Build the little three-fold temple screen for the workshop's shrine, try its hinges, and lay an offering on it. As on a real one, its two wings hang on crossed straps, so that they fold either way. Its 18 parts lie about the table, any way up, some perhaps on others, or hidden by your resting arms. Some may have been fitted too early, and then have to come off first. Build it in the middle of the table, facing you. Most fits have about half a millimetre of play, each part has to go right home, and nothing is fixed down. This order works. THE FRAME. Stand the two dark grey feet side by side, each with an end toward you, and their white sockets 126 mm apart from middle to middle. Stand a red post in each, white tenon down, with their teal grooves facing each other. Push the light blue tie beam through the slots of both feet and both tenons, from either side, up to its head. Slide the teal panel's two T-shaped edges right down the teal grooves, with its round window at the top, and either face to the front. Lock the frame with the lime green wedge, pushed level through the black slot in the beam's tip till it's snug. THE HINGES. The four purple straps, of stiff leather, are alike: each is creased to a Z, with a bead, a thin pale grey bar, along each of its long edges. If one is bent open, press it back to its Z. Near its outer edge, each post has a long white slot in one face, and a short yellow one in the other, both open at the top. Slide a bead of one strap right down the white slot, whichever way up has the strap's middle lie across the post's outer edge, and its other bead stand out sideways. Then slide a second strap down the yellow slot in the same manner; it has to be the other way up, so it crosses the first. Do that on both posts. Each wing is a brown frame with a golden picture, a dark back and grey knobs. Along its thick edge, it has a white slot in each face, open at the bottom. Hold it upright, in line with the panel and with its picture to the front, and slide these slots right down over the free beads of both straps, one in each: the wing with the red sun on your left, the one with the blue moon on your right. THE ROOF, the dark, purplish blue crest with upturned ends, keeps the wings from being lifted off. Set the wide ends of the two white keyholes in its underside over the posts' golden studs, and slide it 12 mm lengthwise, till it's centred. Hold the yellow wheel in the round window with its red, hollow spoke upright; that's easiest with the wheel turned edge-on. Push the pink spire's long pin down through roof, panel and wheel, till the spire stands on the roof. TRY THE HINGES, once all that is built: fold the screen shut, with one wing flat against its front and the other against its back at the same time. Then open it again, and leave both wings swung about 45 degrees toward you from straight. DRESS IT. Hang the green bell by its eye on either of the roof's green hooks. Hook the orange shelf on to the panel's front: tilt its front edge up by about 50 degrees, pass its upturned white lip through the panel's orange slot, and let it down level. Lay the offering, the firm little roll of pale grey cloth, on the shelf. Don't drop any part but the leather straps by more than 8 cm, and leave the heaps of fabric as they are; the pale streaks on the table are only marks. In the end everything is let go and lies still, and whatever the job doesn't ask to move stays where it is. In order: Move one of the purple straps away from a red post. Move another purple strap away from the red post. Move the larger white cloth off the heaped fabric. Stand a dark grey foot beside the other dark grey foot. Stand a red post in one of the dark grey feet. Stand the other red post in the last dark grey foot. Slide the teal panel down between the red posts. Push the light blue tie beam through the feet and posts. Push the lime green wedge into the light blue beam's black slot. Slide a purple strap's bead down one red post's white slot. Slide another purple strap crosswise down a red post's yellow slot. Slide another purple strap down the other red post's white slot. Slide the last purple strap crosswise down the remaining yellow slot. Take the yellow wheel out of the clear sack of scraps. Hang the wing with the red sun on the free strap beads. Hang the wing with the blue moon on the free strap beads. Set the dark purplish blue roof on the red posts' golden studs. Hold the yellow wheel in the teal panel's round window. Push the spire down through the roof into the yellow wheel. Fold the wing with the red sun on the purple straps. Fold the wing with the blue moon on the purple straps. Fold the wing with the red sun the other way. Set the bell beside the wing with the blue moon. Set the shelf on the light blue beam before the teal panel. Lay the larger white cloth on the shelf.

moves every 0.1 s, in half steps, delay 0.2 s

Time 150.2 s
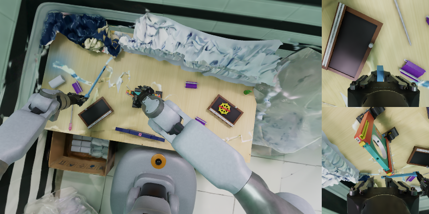C586 R470681283463582543429505430027e564588196 L389736281510597522413498550016e374602199

R507506492e496496498
R505504498
R504502500
R504502500
R504502500
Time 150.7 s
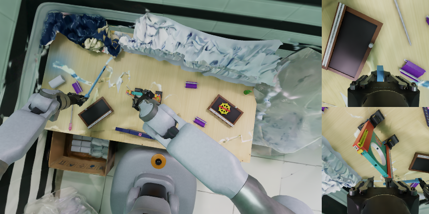C586 R471682280468585542428507431027e562586196 L389736281510597522413498550016e374602199

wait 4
R500500500500500500473
R500500500500500500473
R500500500500500500484
hold
hold
hold
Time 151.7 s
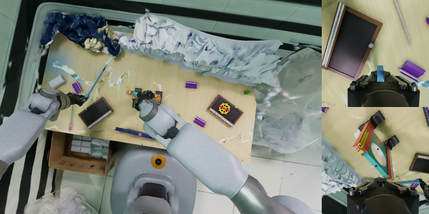C586 R471682280468585542428507431000e562586196 L389736281510597522413498550016e374602199

R500514500
R500526500
R501530498
R499526497
R496520498
R496516498e490500503
R498510499e491496501
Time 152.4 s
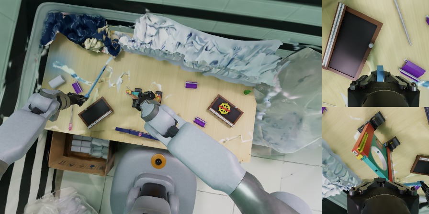C586 R471687280468585542428507431000e562588197 L389736281510597522413498550016e374602199

R498506499
R496506498
R496508498
R496510498
R496510498
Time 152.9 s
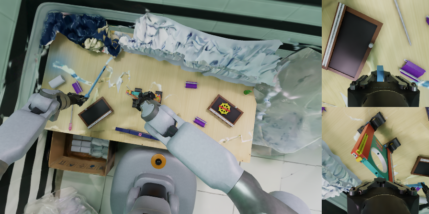C586 R471689280468585543428507431000e561588198 L389736281510597522413498550016e374602199

R496510498
R496510498
R499510497
R497510497
R498510495
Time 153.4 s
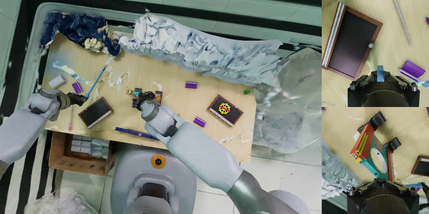C586 R471690281468584543428508431000e561588198 L389736281510597522413498550016e374603200

R498510495
R498510495
R500508496
R500508496
R498510495
R498510495
R498508495
R498508495
R500508496
R500508496 L503498508503502499490e500502500
R498510495 L512494529507512499490e503506508
R498508495 L525490555514524497490e508514516
R498508495 L539488574519534495490e514522525
R498508495 L550488579519544495490e518530531
R498508495 L554492569517554496490e521538534
R498508495 L554498554513560499490e521544534
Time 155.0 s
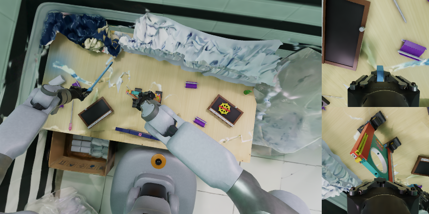C586 R471690281468584543428508431000e561589198 L396734294520593529429494570016e376607204

R498508495 L544508531508562501490e521548534
R498508495 L531518508500562504490e521552532
R500508496 L512528487496560509490e521554528
R498508495 L495534476494556510490e520550525
R498510495 L479536468489548511490e520548521
